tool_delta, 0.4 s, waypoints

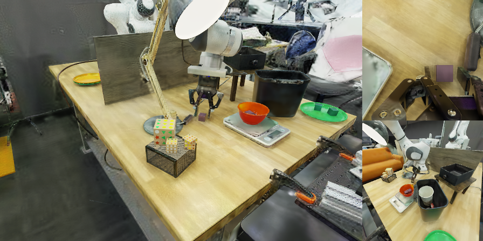R 90 399 749, -13 93 -35, -94 0 35, 48. Camera 423, 1 49 87, 100 -1 0

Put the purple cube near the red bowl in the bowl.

R500501503500500500452
